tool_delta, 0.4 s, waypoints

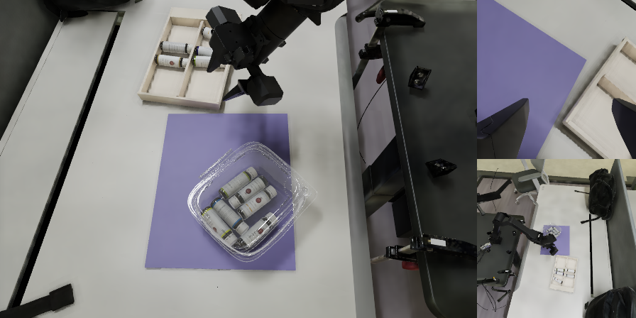R -44 457 392, -64 76 -12, -46 -24 86, 60. Camera 577, -2 89 45, 100 2 0

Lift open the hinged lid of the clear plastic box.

R488402458512511453499
